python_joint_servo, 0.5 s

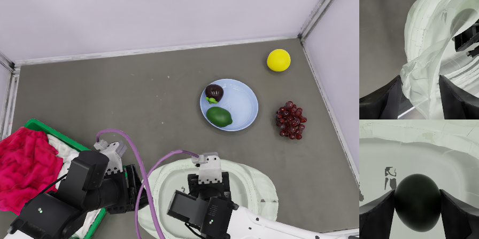R joints 62 93 54 -43 40 61, 204 -102 46, 59 -21 -78, -10 -98 19, 55. L joints -32 72 53 -41 21 -37, 198 90 135, 20 -55 -81, -5 -83 55, 46. Camera 146 -3 757, 38 -5 -93, -13 -99 0
right.servo_j([1.075, 1.618, 0.938, -0.755, 0.691, 1.065])
right.gripper.move(0.055)
left.servo_j([-0.550, 1.260, 0.930, -0.712, 0.368, -0.654])
left.gripper.move(0.046)

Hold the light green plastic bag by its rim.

right.servo_j([1.075, 1.620, 0.944, -0.776, 0.693, 1.061])
right.gripper.move(0.014)
left.gripper.move(0.000)
